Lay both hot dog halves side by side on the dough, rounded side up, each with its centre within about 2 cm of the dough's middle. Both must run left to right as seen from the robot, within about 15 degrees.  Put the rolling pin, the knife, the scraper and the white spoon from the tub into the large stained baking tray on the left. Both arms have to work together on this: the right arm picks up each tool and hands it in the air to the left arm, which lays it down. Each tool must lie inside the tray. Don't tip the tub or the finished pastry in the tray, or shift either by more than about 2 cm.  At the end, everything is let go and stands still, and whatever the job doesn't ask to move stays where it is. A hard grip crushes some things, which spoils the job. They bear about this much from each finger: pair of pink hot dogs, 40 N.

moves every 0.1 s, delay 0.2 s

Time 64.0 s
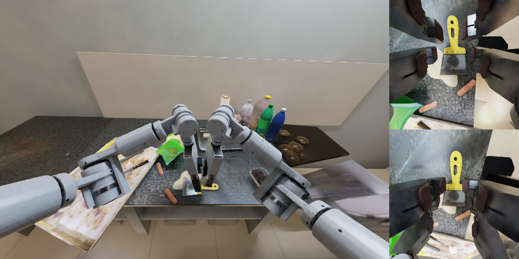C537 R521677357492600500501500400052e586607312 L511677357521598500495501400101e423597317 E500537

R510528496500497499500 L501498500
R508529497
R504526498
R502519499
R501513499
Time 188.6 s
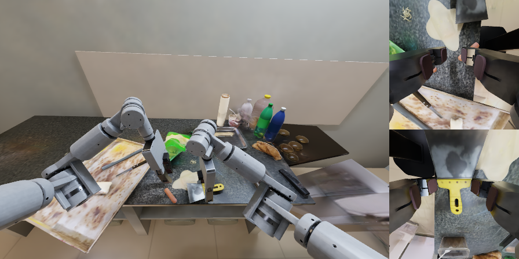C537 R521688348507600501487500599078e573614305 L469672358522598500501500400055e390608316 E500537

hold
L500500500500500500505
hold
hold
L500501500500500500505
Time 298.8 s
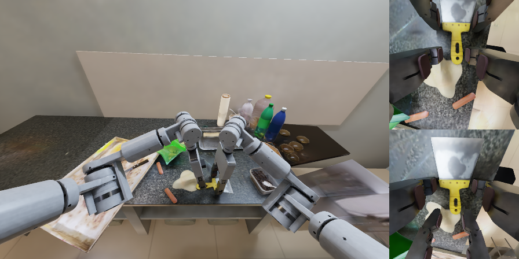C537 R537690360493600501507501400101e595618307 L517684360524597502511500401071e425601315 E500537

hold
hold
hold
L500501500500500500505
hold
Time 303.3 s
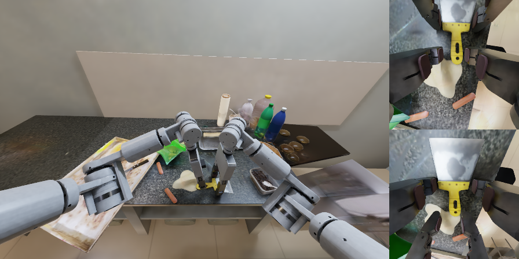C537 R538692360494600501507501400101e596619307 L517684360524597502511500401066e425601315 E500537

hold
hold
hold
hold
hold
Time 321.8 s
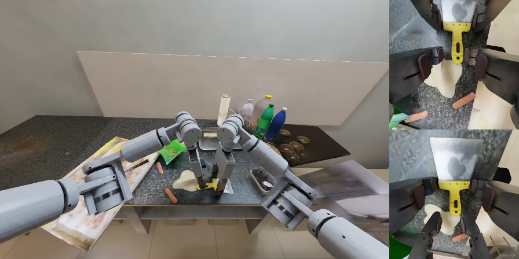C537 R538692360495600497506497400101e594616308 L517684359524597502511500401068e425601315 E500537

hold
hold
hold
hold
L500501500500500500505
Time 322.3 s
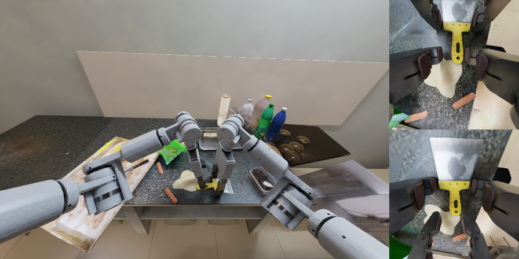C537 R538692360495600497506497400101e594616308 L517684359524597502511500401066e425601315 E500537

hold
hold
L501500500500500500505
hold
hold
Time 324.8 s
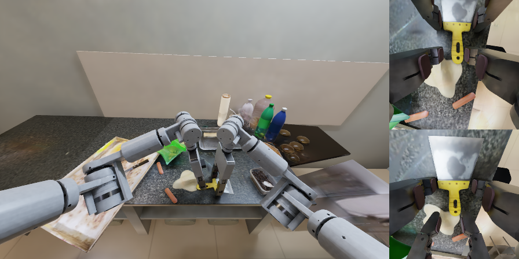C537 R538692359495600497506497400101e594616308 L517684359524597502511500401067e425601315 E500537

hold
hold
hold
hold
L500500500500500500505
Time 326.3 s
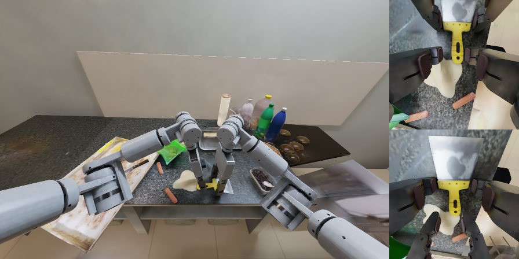C537 R538692359495600497506497400101e594616308 L517684359524597502511500401070e425601315 E500537

L500500500500500500505
hold
hold
hold
hold
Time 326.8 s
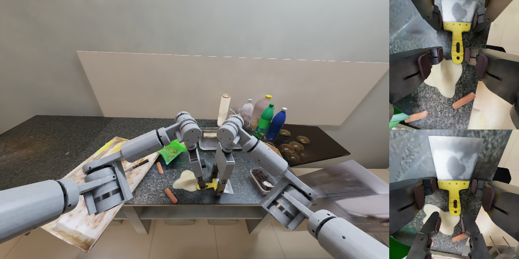C537 R538692359495600497506497400101e594616308 L517684359524597502511500401070e425601315 E500537

L500501500500500500505
hold
hold
L500500500500500500506
hold
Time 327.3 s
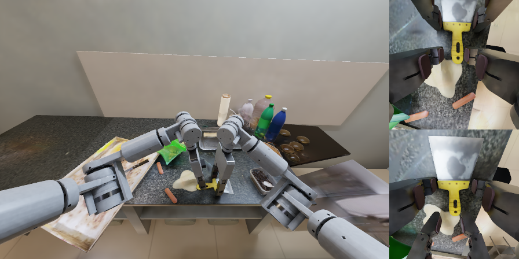C537 R538692359495600497506497400101e594616308 L517684359524597502511500401071e425601315 E500537

hold
L500500500500500500505
hold
hold
hold
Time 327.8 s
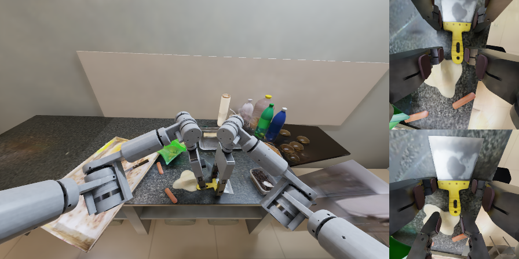C537 R538692359495600497506497400101e594616308 L517684359524597502511500401070e425601315 E500537

hold
hold
hold
hold
L500501500500500500506
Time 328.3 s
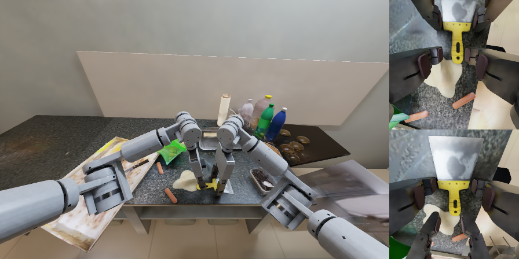C537 R538692359495600497506497400101e594616308 L517684359524597502511500401066e425601315 E500537

hold
hold
hold
hold
hold
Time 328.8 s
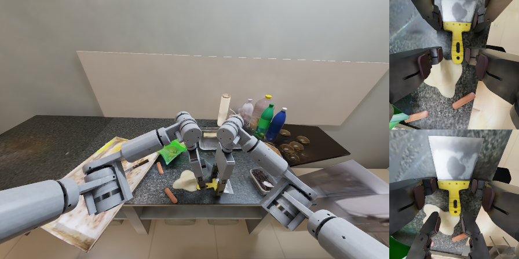C537 R538692359495600497506497400101e594616308 L517684359524597502511500401066e425601315 E500537

hold
R501501501
L500500500500500500505
hold
hold
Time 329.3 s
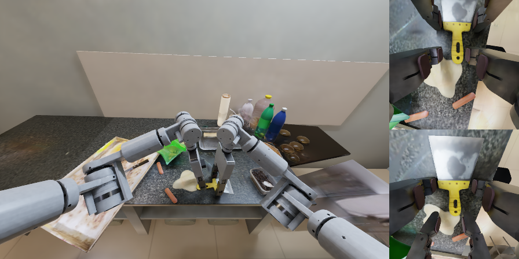C537 R538692360495600497506497400101e594616308 L517684359524597502511500401068e425601315 E500537

L500500500500500500506
hold
hold
hold
hold
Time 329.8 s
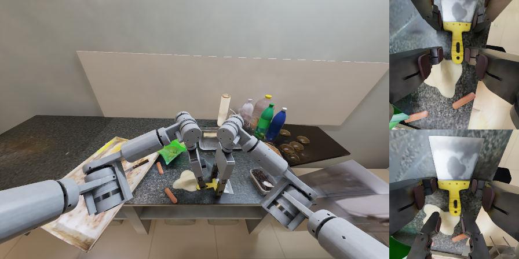C537 R538692360495600497506497400101e594616308 L517684359524597502511500401072e425601315 E500537

hold
hold
hold
L500500500500500500506
hold
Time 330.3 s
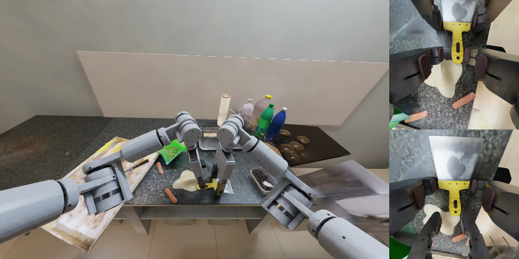C537 R538692360495600497506497400101e594616308 L517684359524597502511500401072e425601315 E500537

hold
hold
hold
hold
hold
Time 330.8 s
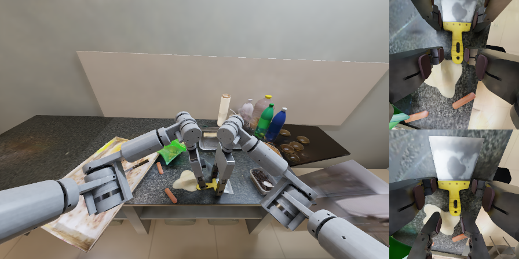C537 R538692360495600497506497400101e594616308 L517684359524597502511500401072e425601315 E500537

hold
L500500500500500500506
hold
hold
hold
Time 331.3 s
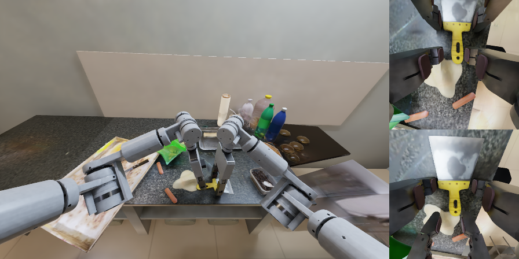C537 R538692360495600497506497400101e594616308 L517684359524597502511500401070e425601315 E500537

hold
hold
hold
hold
L500501500500500500505
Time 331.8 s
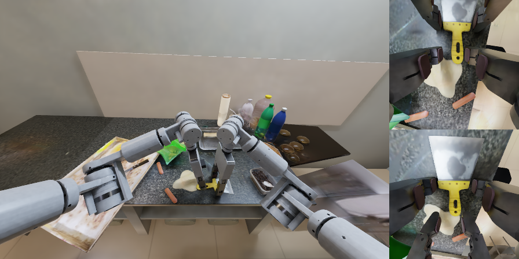C537 R538692360495600497506497400101e594616308 L517684359524597502511500401066e425601315 E500537

hold
hold
hold
hold
hold
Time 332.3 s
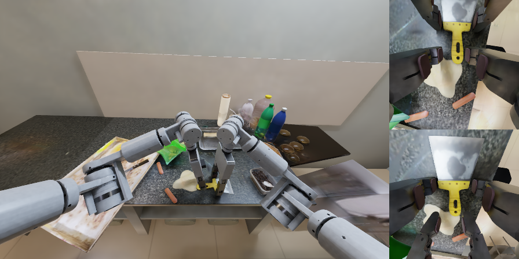C537 R538692360495600497506497400101e594616308 L517684359524597502511500401066e425601315 E500537

hold
hold
L500500500500500500505
hold
hold
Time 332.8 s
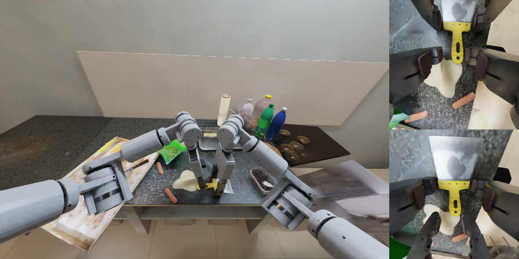C537 R538692360495600497506497400101e594616308 L517684359524597502511500401069e425601315 E500537

L500500500500500500506
hold
hold
hold
hold
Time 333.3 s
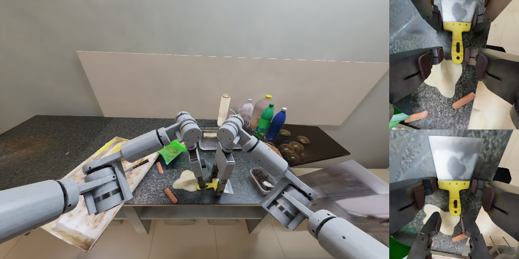C537 R538692360495600497506497400101e594616308 L517684359524597502511500401071e425601315 E500537

hold
hold
hold
L500501500500500500505
hold
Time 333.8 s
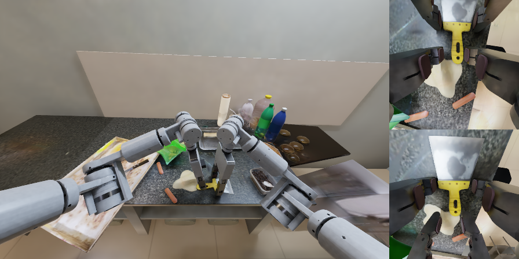C537 R538692360495600497506497400101e594616308 L517684359524597502511500401071e425601315 E500537

hold
L500500501500500500506
hold
hold
hold
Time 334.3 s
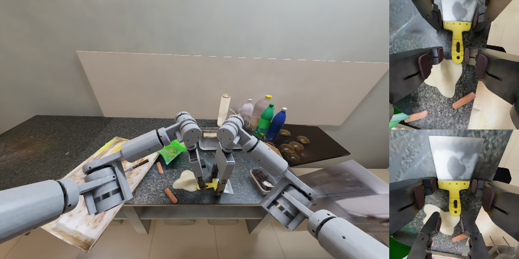C537 R538692360495600497506497400101e594616308 L516685360523597502511500401068e425601315 E500537

hold
hold
hold
hold
L500500500500500500506
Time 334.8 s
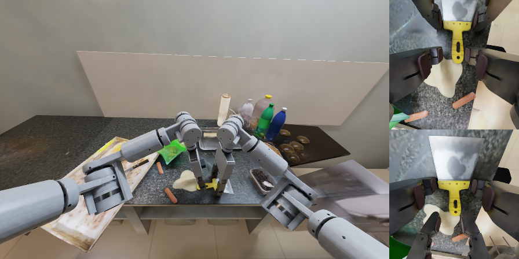C537 R538692360495600497506497400101e594616308 L516685360523597502511500401066e425601315 E500537

R500500500
R500499500
hold
hold
hold
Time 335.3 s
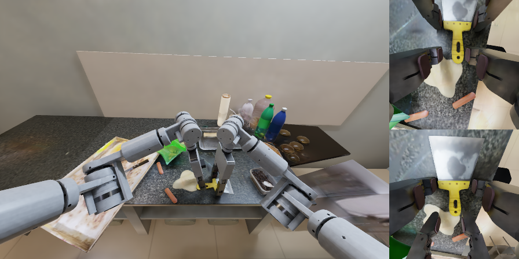C537 R538692360495600497506497400101e594616308 L516684360523597502511500401067e425601315 E500537

hold
hold
L500501500500500500506
hold
hold
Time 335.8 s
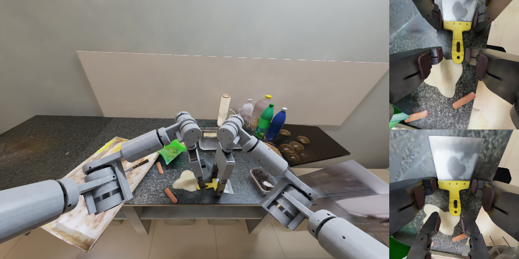C537 R538692360495600497506497400101e594616308 L516684360523597502511500401068e425601315 E500537

hold
hold
hold
hold
hold
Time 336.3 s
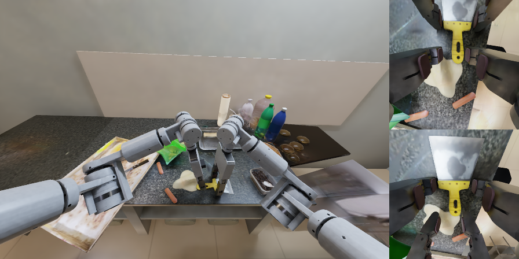C537 R538692360495600497506497400101e594616308 L516684360523597502511500401071e425601315 E500537

L500500500500500500505
hold
hold
L500500499500500500505
hold
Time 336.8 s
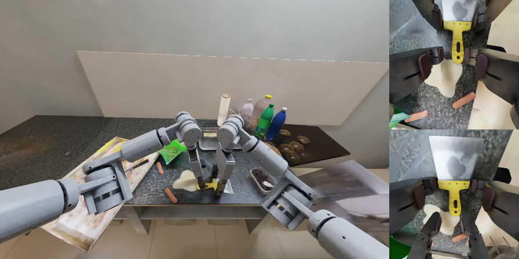C537 R538692360495600497506497400101e594616308 L516684360523597502511500401072e425601315 E500537

hold
hold
hold
L500500500500500500505
hold
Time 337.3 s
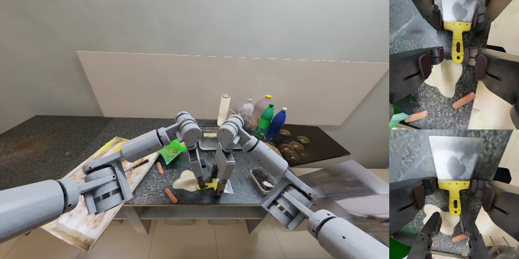C537 R538692360495600497506497400101e594616308 L516684360523597502511500401071e425601315 E500537

hold
L500500500500500500506
R500500500500500500476
R500500500500500500476
hold
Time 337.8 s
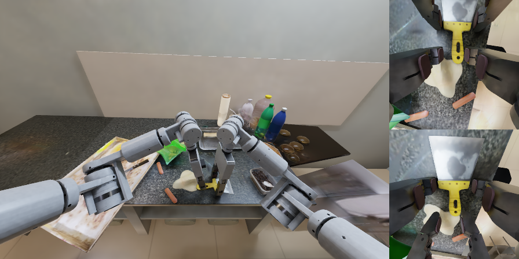C537 R538692360495600497506497400082e594616308 L516684360523597502511500401069e425601315 E500537

hold
hold
hold
hold
L500501500500500500506
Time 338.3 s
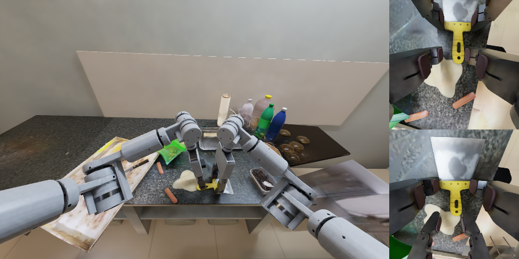C537 R538692360495600497506497400077e594616308 L516684360523597502511500401066e425601315 E500537

hold
hold
L500500500500500500505
hold
hold
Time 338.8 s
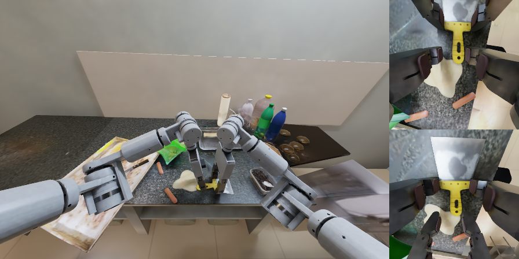C537 R538692360495600497506497400078e594616308 L516684360523597502511500401067e425601315 E500537

hold
hold
hold
hold
hold
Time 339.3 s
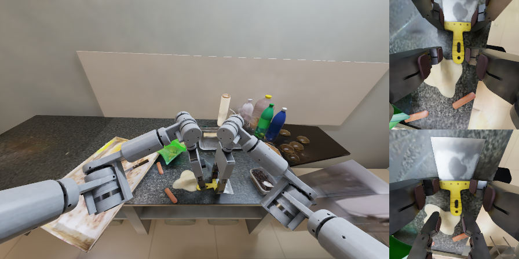C537 R538692360495600497506497400078e594616308 L516684360523597502511500401070e425601315 E500537

L500501500500500500506
hold
hold
hold
hold
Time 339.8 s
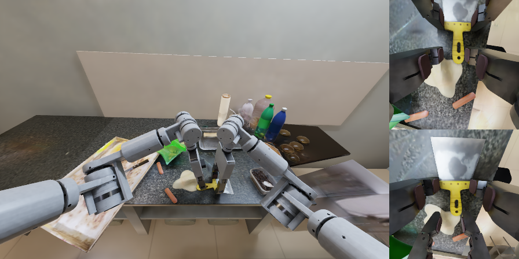C537 R538692360495600497506497400078e594616308 L516684360523597502511500401072e425601315 E500537

hold
hold
hold
L500500500500500500505
hold
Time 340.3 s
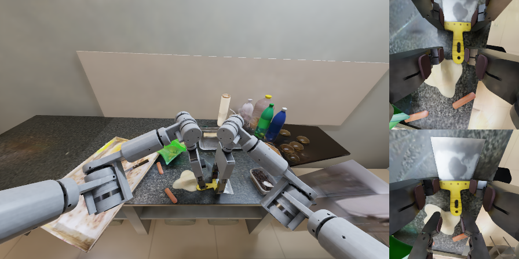C537 R538692360495600497506497400078e594616308 L516684360523597502511500401072e425601315 E500537

hold
L500500500500500500505
hold
hold
hold
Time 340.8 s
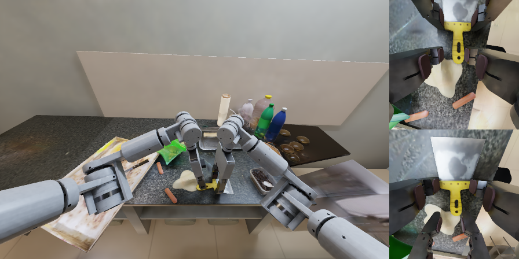C537 R538692360495600497506497400078e594616308 L516684360523597502511500401069e425601315 E500537

hold
hold
hold
hold
L500500501500500500506
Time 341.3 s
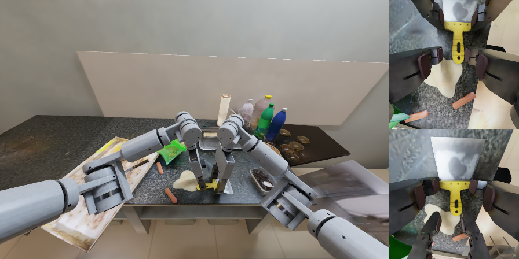C537 R538692360495600497506497400078e594616308 L516684360523597502511500401065e425601315 E500537

hold
hold
L500500500501500500505
hold
hold
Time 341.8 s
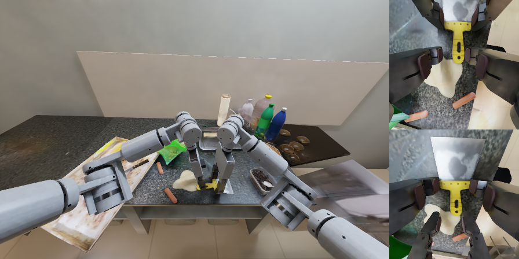C537 R538692360495600497506497400078e594616308 L517684360524597503511500401067e425601315 E500537

hold
hold
L500501500500500500505
hold
hold
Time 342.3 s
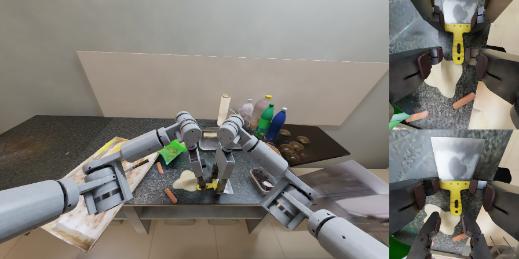C537 R538692360495600497506497400078e594616308 L517684360524597503511500401068e425601315 E500537

L500500500500500500506
hold
hold
hold
hold
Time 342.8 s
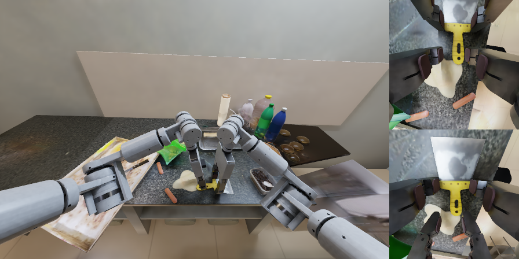C537 R538692360495600497506497400078e594616308 L517684360524597503511500401071e425601315 E500537

hold
hold
hold
L500500500500500500506
hold
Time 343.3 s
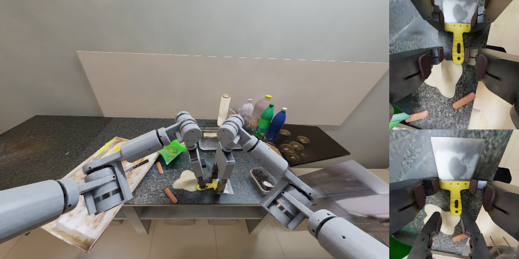C537 R538692360495600497506497400078e594616308 L517684360524597503511500401072e425601315 E500537

hold
hold
hold
hold
hold
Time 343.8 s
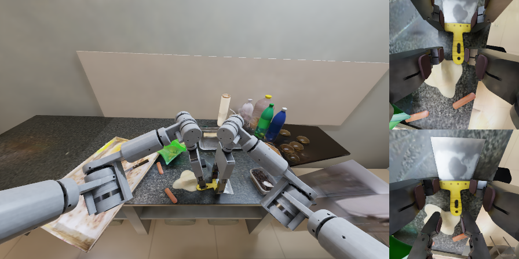C537 R538692360495600497506497400078e594616308 L517684360524597503511500401072e425601315 E500537

hold
L500500500500500500505
hold
hold
hold
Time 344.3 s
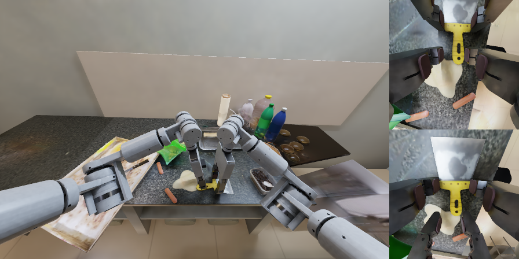C537 R538692360495600497506497400078e594616308 L517684360524597503511500401069e425601315 E500537

hold
hold
hold
hold
L500501500500500500506
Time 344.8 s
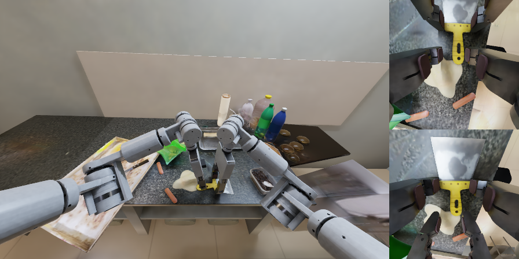C537 R538692360495600497506497400078e594616308 L517684360524597503511500401065e425601315 E500537

hold
hold
L500500500500500500505
hold
hold
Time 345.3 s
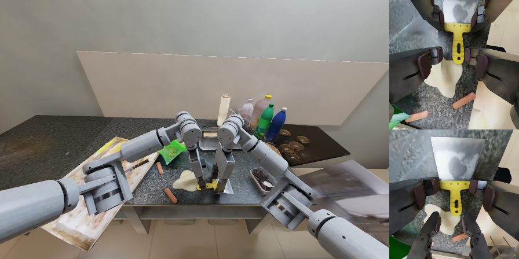C537 R538692360495600497506497400078e594616308 L517684360524597503511500401066e425601315 E500537

hold
hold
L500501500500500500506
hold
hold
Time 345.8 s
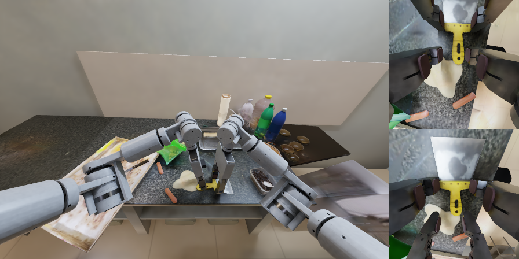C537 R538692360495600497506497400078e594616308 L517684360524597503511500401068e425601315 E500537

hold
hold
hold
hold
hold
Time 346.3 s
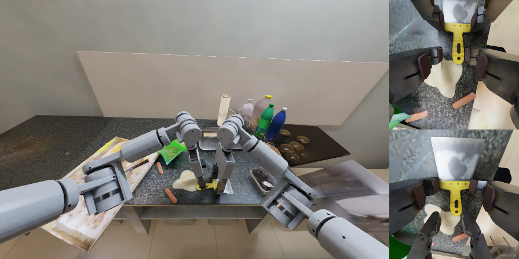C537 R538692360495600497506497400078e594616308 L517684360524597503511500401070e425601315 E500537

L500500500500500500506
hold
hold
hold
hold
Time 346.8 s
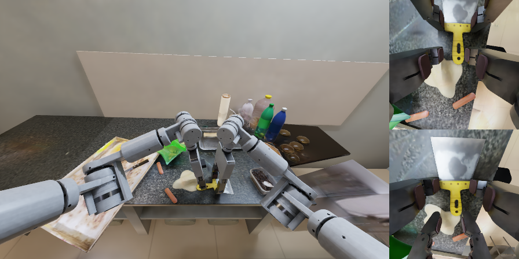C537 R538692360495600497506497400078e594616308 L517684360524597503511500401072e425601315 E500537

hold
hold
hold
hold
hold
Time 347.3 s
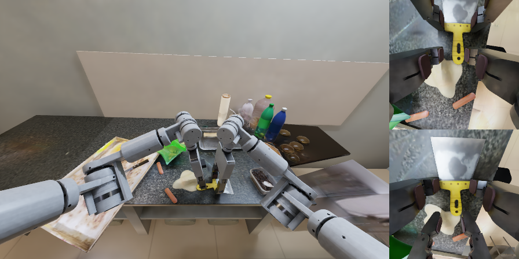C537 R538692360495600497506497400078e594616308 L517684360524597503511500401071e425601315 E500537

hold
L500500500500500500505
hold
hold
L500500500500500500506
